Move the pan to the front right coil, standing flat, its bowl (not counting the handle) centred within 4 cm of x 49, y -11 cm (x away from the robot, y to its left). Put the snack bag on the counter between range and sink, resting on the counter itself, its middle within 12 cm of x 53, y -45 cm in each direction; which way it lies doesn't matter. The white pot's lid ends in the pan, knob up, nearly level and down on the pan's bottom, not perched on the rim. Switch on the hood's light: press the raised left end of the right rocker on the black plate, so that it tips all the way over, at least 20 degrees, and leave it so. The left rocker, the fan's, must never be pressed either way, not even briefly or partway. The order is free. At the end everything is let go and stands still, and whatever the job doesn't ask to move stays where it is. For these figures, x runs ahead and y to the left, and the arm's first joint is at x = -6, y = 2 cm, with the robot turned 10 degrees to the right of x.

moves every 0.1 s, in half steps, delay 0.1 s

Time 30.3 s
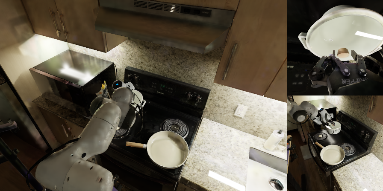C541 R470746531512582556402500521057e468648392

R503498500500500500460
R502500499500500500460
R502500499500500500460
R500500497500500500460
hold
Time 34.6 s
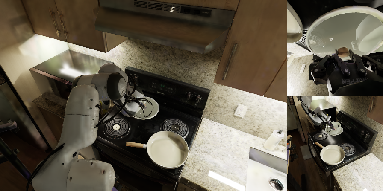C541 R504734487545581537437499578045e460604386

R582512328497556500490
R583510332496556498490
R583510335496556498490
R581508339496556498490
R581510339497556500490
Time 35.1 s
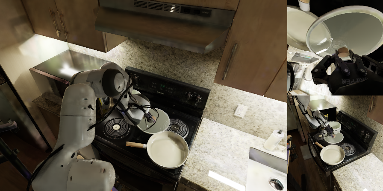C541 R522737458555581518471499596045e460598383

R581518342497554500490
R581524342497552500490
R571538361496542501490
R560550379496532501490
R544556410497520503490
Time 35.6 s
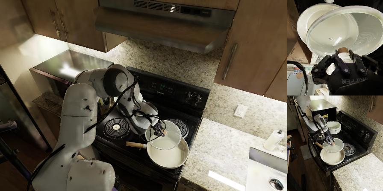C541 R539741430559581498504499600045e464596381

R531560434497510503490
R518556459
R512550474
R510540487
R510534494500494500490
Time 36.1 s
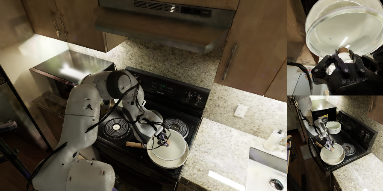C541 R544749418557581492514500599045e466601383

R510524502500494500490
R507518505499492498490
R504514507497492500490
R502514509497492500490
R502514509497492500490
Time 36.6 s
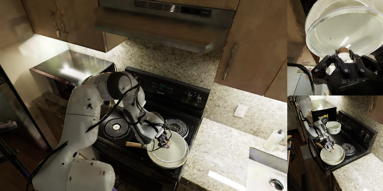C541 R545751417557581492515499599045e467603384

R502514506497492500490
R502512506497492500490
R501510504
R500506503
hold
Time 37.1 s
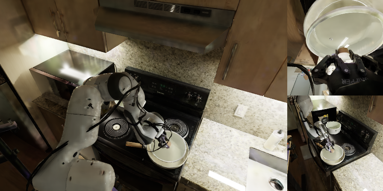C541 R545752418558581493511501599045e467604385

hold
hold
hold
R502516499
R503534497
R503550497
